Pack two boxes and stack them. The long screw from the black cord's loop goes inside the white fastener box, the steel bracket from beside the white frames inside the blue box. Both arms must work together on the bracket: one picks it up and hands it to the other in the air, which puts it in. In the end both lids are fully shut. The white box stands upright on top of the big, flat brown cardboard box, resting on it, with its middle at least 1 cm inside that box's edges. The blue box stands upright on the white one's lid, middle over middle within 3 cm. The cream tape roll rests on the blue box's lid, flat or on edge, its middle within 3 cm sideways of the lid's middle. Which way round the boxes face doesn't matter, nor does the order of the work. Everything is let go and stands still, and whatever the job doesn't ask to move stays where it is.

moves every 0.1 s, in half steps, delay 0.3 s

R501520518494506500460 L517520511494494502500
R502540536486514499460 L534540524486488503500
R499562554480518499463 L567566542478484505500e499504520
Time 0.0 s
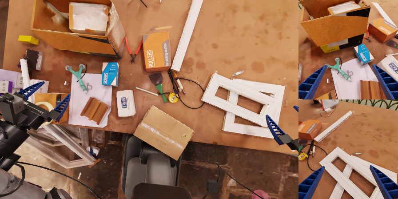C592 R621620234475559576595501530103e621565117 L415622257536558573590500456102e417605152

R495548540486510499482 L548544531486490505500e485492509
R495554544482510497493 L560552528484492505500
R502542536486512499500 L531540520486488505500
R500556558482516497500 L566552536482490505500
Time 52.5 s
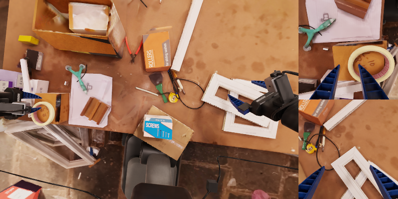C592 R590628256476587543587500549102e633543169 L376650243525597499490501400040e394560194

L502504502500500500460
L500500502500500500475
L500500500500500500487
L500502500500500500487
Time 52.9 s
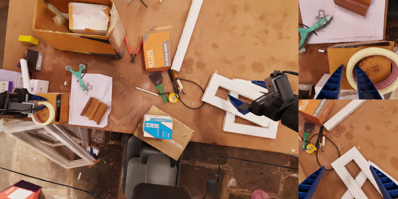C592 R590628256476587543587500549102e633543169 L377656243526597498490501400020e397565196

L500502500500500500487
L500474500
L502448500
L538434494
L581438489502500500490
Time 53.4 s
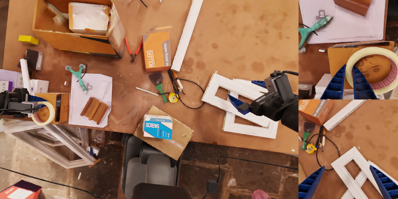C592 R590628256476587543587500549102e633543169 L377655243526597498490501400014e396564195

L615456479e476394445
L627472474502504500490
L630480470
L630480472500502500490
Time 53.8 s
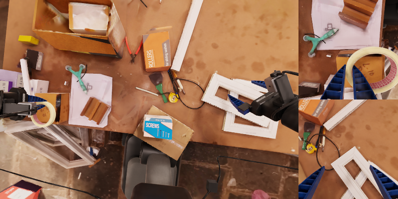C592 R590628256476587543587500549102e633543169 L388643243526597500492503400014e391550187

L631478478502502500490
L633476479504504498490
L633474485506506498490
L633474485506504498490
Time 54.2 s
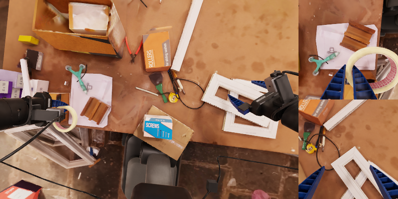C592 R590628256476587543587500549102e633543169 L416639238526597501492503400014e391536183

L637474487506504498490
L637474485506506498490e500582534
L640474489506506498490e511604549
L639474487506502498490
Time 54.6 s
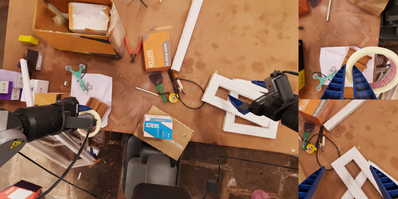C592 R590628256476587543587500549102e633543169 L443635234526596504493506400014e391538185

L641472487506504498490
L639474485506506496490
L631476487506506498490
L623478486506504498490
